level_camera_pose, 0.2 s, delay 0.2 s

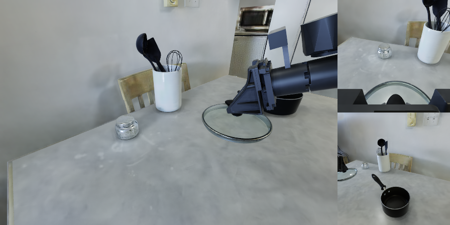R 154 196 357, -80 36 48, 52 0 86, 32. Camera 360, -2 50 87, 100 4 0
R538549339420536548552500586032

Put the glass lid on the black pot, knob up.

R540548342421538548552500585000
